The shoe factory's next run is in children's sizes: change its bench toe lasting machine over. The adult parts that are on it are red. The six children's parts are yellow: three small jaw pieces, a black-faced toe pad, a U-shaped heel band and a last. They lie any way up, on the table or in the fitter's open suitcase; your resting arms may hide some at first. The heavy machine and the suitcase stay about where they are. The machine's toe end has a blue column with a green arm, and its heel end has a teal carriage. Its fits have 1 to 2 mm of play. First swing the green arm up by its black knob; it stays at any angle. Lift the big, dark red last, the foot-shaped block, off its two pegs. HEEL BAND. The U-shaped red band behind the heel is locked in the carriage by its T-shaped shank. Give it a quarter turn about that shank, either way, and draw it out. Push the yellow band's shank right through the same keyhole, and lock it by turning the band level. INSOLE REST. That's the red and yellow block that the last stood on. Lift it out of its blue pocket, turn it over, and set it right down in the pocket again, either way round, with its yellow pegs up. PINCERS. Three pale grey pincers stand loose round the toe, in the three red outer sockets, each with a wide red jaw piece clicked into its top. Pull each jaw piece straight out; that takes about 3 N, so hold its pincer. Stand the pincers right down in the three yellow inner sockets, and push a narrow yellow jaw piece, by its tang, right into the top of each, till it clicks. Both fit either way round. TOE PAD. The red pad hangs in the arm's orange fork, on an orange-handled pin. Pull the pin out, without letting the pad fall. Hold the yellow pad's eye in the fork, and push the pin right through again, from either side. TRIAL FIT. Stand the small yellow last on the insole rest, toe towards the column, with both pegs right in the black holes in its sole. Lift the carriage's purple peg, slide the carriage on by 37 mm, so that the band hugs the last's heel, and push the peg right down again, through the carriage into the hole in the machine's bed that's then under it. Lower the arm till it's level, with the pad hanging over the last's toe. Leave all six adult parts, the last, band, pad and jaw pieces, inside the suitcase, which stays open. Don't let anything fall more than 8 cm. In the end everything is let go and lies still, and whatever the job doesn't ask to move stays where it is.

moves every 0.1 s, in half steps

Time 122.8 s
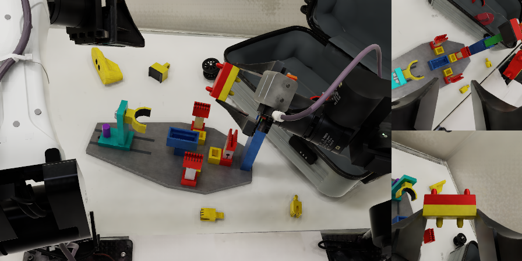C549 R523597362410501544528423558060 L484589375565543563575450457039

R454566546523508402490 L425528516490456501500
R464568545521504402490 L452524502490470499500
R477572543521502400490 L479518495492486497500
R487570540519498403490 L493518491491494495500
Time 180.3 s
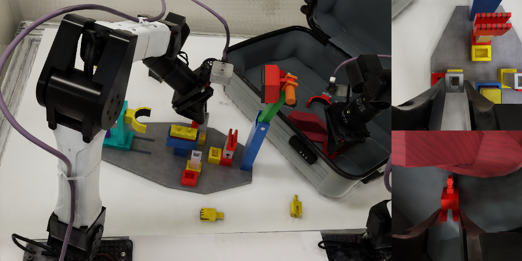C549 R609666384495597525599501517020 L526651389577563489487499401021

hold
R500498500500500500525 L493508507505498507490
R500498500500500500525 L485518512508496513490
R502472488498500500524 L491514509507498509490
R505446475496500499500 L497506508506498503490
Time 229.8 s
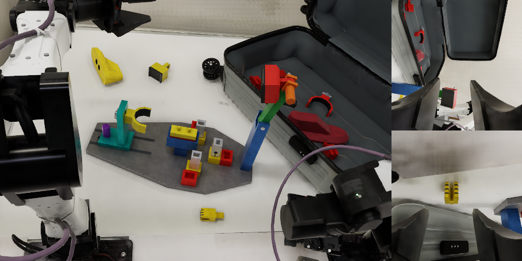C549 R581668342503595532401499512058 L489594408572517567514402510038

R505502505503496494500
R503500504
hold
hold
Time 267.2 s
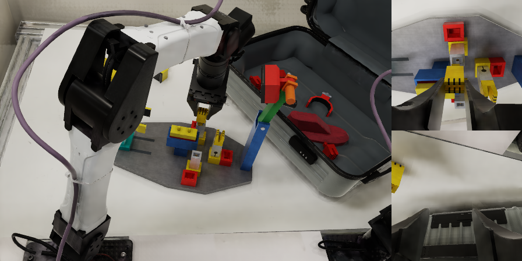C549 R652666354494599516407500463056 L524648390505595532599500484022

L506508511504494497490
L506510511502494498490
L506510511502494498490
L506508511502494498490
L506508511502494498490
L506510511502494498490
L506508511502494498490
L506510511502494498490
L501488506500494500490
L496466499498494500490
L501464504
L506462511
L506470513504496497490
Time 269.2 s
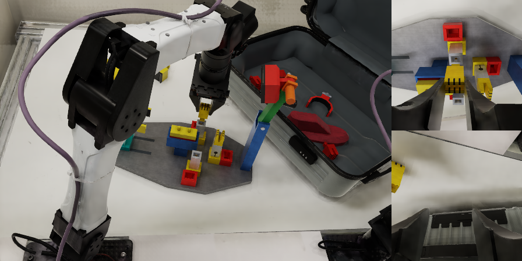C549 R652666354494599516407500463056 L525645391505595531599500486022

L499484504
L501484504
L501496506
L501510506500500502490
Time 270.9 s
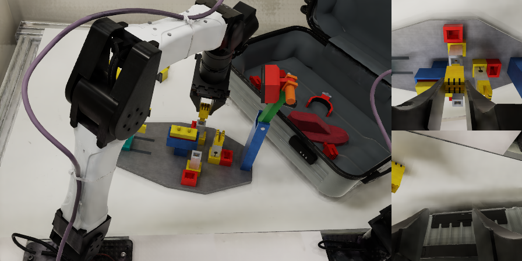C549 R652666354494599516407500463056 L525646392504595531599501487022

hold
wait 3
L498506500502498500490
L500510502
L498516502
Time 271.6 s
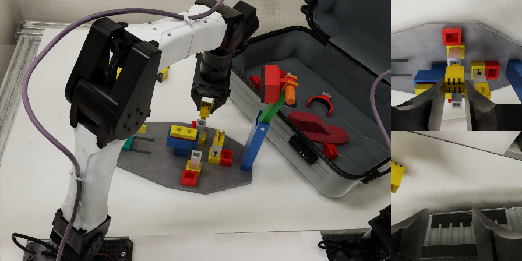C549 R652666354494599516407500463056 L526645392504594533599500487022

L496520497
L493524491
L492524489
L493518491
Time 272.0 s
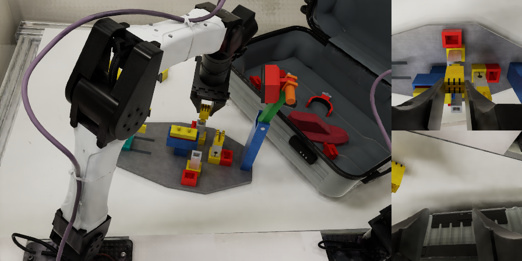C549 R652666354494599516407500463056 L526648393504594533599500487022

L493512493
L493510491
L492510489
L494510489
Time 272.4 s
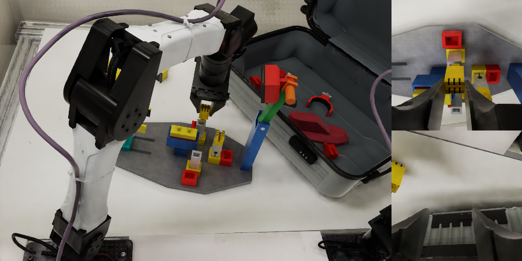C549 R652666354494599516407500463056 L526648393505594534599500487022

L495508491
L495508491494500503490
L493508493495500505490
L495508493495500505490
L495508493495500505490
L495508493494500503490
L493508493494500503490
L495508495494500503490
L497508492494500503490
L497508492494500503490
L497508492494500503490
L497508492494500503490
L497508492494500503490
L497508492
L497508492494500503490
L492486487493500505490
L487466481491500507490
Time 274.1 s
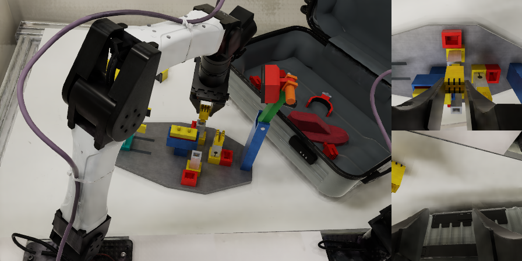C549 R652666354494599516407500463056 L526648393505594534599499487022

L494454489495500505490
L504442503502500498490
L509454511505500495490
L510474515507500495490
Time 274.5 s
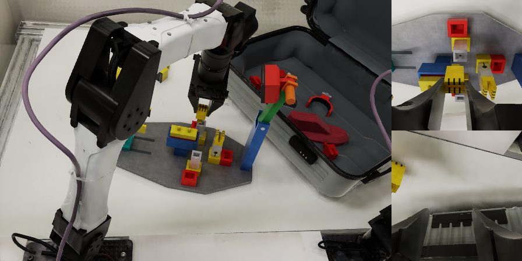C549 R652666354494599516407500463056 L524645390501596529599503487022

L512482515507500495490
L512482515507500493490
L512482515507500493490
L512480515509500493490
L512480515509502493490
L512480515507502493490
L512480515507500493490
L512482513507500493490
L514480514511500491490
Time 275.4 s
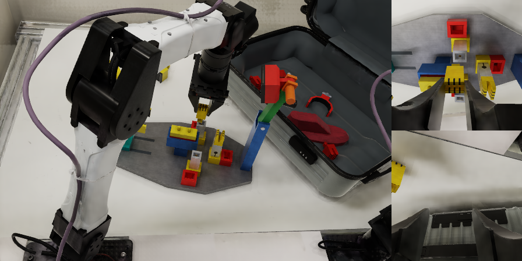C549 R652666354494599516407500463056 L524645390501596530599502487022

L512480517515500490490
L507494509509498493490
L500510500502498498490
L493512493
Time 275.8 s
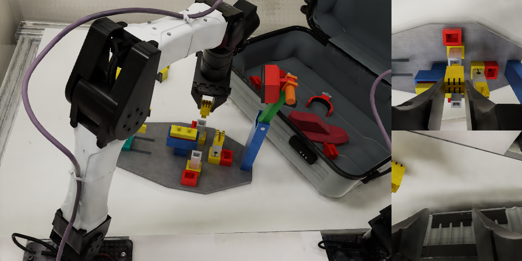C549 R652666354494599516407500463056 L526645393504594533599500487022

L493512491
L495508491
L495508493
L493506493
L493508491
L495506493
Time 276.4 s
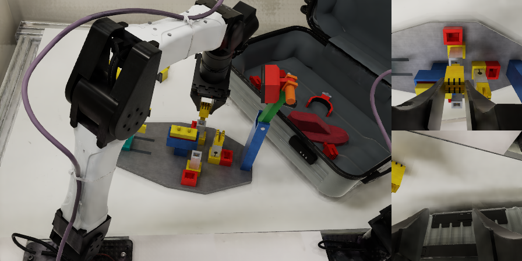C549 R652666354494599516407500463056 L525646392503595532599501488022

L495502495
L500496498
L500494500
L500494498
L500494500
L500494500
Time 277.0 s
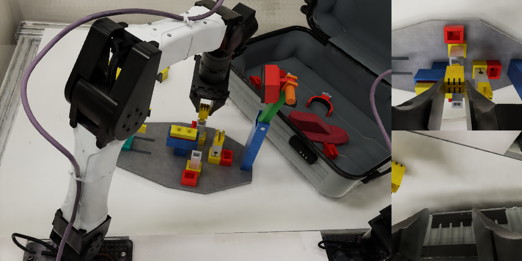C549 R652666354494599516407500463056 L525646392503595532599501488022

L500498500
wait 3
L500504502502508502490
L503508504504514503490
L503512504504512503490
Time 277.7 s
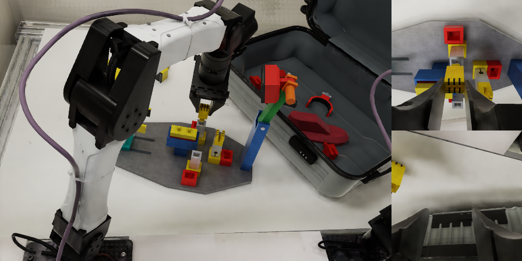C549 R652666354494599516407500463056 L525646392504595532599500488022

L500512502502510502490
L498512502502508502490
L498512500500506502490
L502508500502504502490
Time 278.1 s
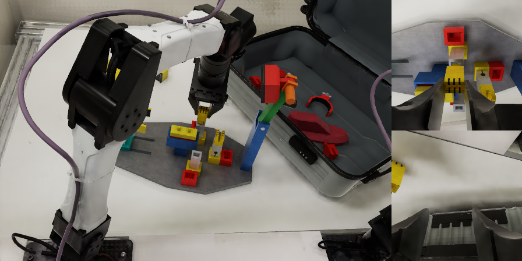C549 R652666354494599516407500463056 L525648391504595532599501486022

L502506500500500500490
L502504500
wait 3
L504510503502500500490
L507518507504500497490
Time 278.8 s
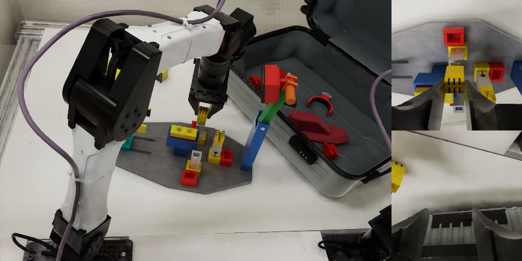C549 R652666354494599516407500463056 L525649392504594533599501486022

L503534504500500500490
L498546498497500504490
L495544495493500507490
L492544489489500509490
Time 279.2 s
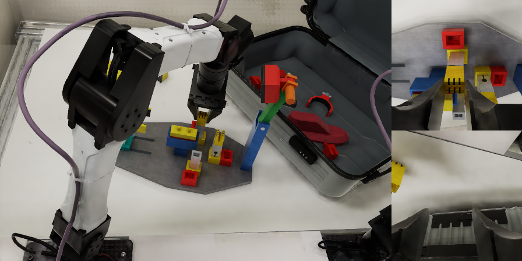C549 R652666354494599516407500463056 L525653391504594533599501486022

L492540489489500509490
L490544483485500510490
L490544483485500510490
L488544483485500512490
L492526489491500507490
L496510497497500504490
L498504498498500502490
L500500502500500502490
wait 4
R502484502509476491500 L500500500500500502524
R506468503515450480500 L500500500500500502524
R489458495523422475500 L494478487499500504523
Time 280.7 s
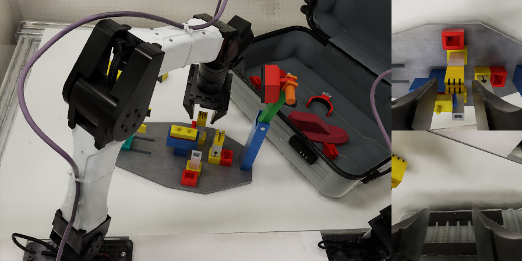C549 R652665354495598517410503457056 L525653392504594533599500486042

R468452488529404474500 L489454475495500505500
R455452480531392472500 L488434469495500505500
R453452478532384468500 L490418467
R463450477533382457500 L495434474502500500500
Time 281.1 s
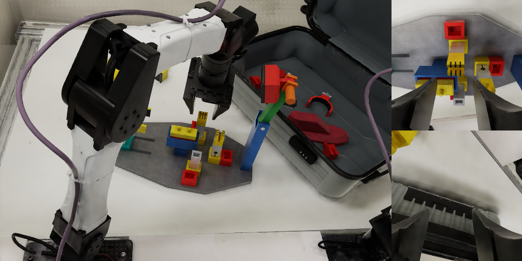C549 R649658351499596528443523421056 L524645389503595532599502486045

R471450478534382451500 L500456482504500497500
R479454479531384443500 L500480488
R487456479530384440500 L499492494
R498460482526386434495 L497494494
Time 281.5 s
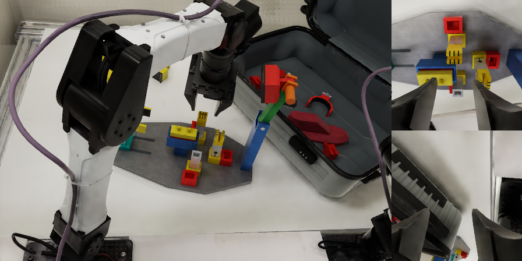C549 R647653347504592539489539409056 L525642388504594533599501486045

R508460485525388430495 L497494496
R521462489522388424495 L497494494
R531462492520390419500 L497494496
R550468493517394415500 L497494496
